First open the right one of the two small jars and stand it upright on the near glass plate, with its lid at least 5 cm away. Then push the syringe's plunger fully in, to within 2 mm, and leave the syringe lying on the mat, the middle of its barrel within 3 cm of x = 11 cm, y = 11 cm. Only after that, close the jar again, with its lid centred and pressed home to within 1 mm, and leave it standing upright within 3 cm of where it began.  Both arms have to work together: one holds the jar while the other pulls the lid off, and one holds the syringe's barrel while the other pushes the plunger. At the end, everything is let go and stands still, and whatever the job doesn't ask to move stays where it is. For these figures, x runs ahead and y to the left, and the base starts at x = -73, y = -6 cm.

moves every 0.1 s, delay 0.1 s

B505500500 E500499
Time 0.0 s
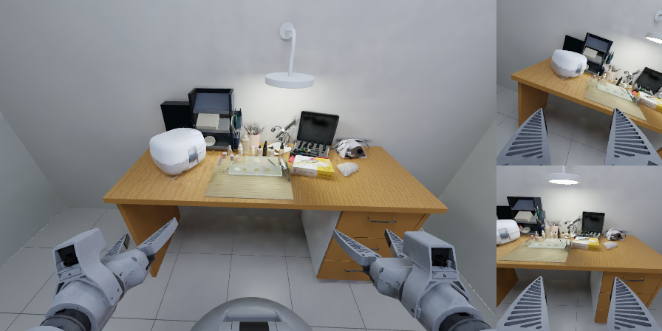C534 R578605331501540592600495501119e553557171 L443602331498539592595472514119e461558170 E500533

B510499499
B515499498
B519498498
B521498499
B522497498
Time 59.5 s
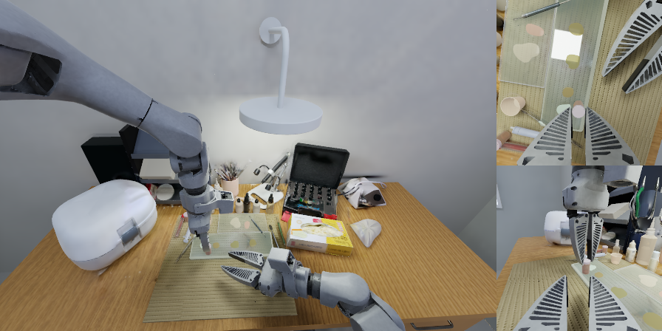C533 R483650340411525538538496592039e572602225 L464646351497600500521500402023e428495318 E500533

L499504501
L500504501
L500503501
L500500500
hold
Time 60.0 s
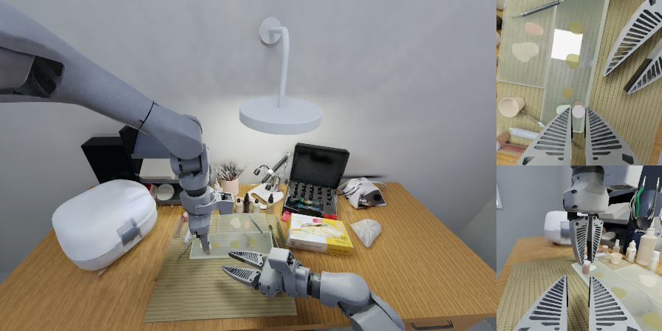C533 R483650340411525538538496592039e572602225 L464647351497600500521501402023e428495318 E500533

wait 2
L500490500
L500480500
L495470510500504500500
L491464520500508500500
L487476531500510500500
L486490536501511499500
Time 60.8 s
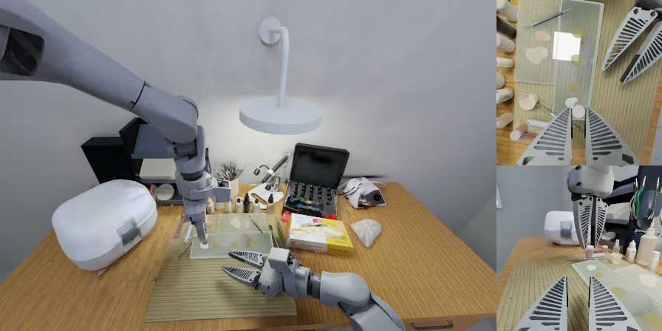C533 R483650340411525538538496592039e572602225 L461637356497600500513500401023e428489315 E500533

L487497535501511499500e498508503
L494498520500506499500e497507502
L493501518500506499500
L488501527500510500500
L486500532500511500500
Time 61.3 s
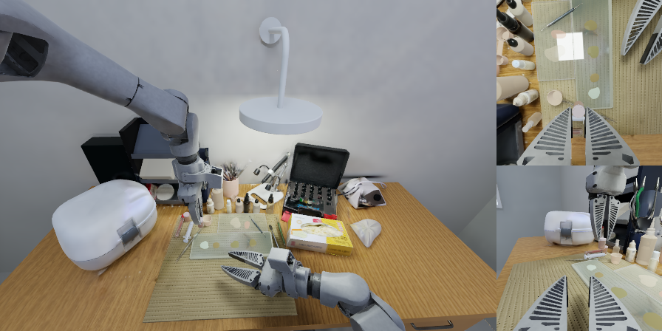C533 R483650340411525538538496592039e572602225 L453635373497600501494501400023e428492316 E500533

L493501519500507500500
L494509516500506499500
L492515519500507499500
L492516517499506500500
L497517507499504500500
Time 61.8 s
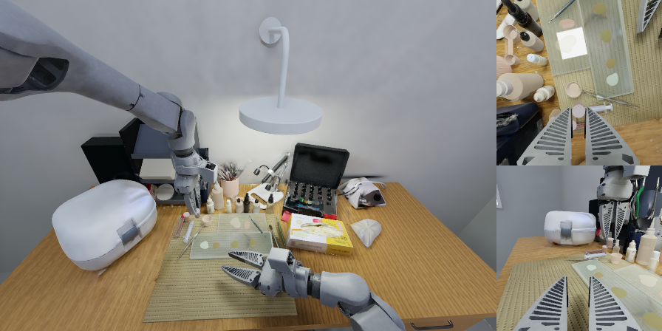C533 R483650340411525538538496592039e572602225 L449637383498600502482501402023e430497319 E500533

L500518501e499516504
L501516499
L499514499
L499511501
L501506501
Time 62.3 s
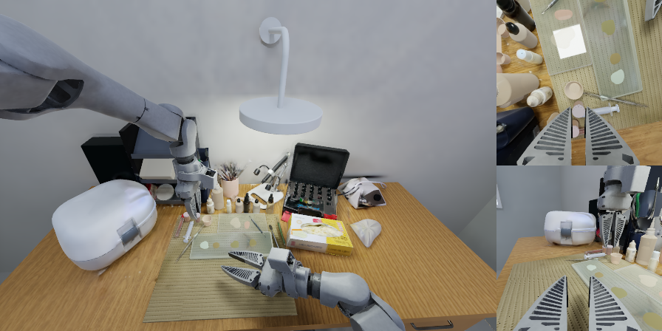C533 R483650340411525538538496592039e572602225 L449645383498600501479500402023e431504321 E500533

L502505501
L502506502
L501506502
L501506501
L502506501
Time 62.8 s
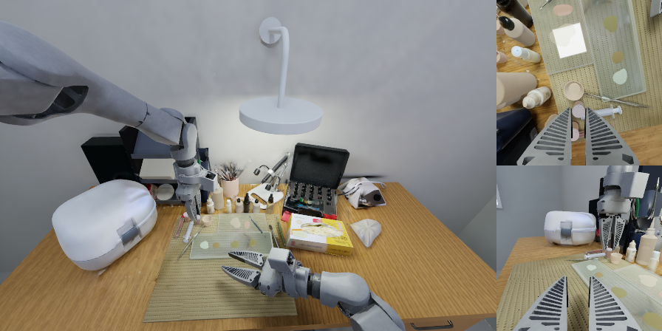C533 R483650340411525538538496592039e572602225 L448647383498600501479500402023e432506322 E500533

L502505501
L502502502
L502501502
L502500501
L501500501
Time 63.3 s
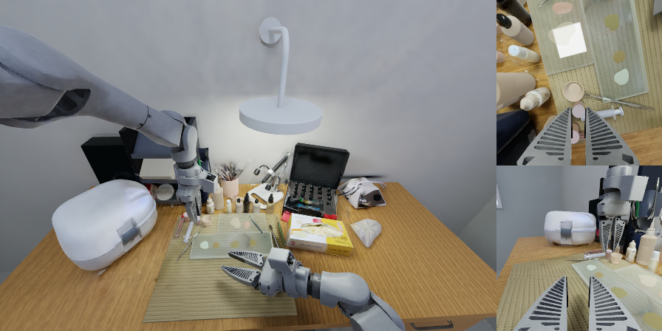C533 R483650340411525538538496592039e572602225 L449649384498600501479501402023e432507322 E500533

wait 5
L501500500500500500514
L501500500500500500510
L500501500500500500506
hold
hold
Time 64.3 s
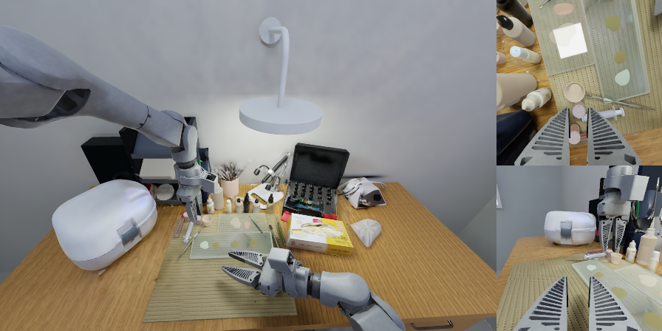C533 R483650340411525538538496592039e572602225 L449649384498600501479501402032e432506322 E500533

hold
L500490500
L500479500
L499464500
L498455500
L498459501
L498467501
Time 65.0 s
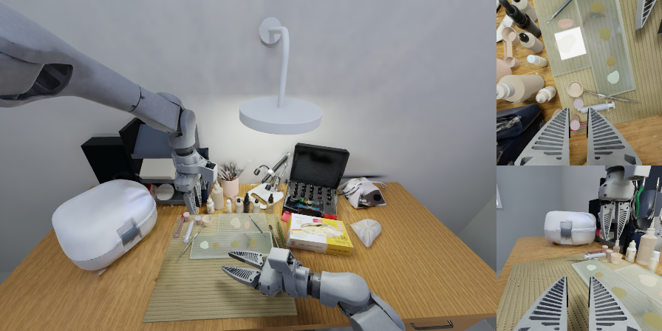C533 R483650340411525538538496592039e572602225 L449635384498600501478501402032e430498319 E500533

L498483500
L499494500e494499498
L499499498e495502499
L497501496
L498501497
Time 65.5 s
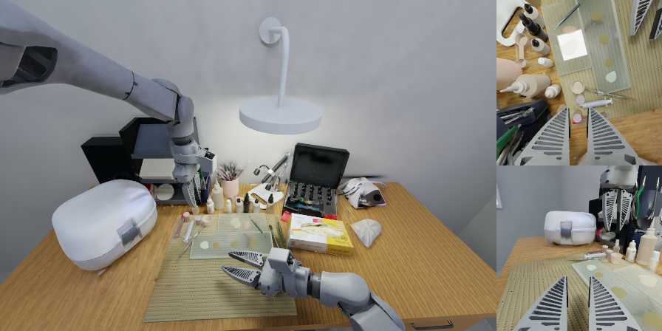C533 R483650340411525538538496592039e572602225 L450628385498600502479502402032e428494317 E500533

L498501498
hold
hold
hold
hold
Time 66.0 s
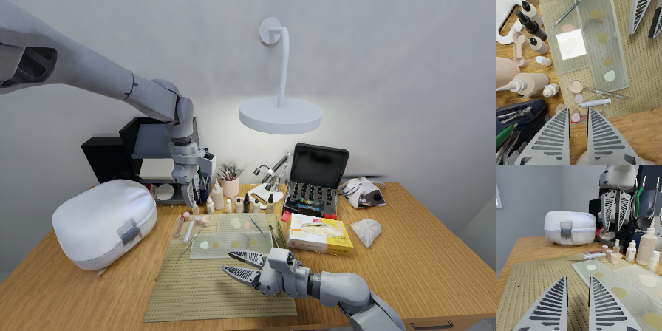C533 R483650340411525538538496592039e572602225 L449629384498600501479501402032e428494317 E500533

hold
hold
hold
hold
hold
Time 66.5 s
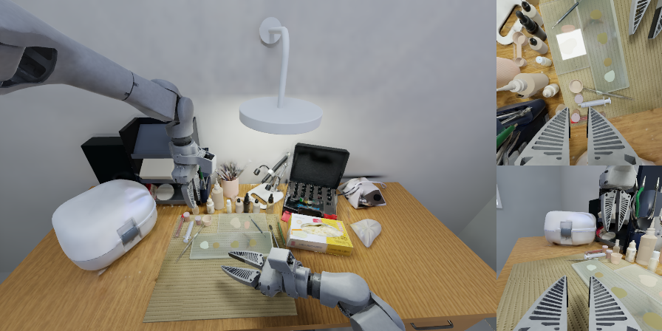C533 R483650340411525538538496592039e572602225 L449629384498600501479501402032e428494317 E500533

hold
hold
hold
hold
hold
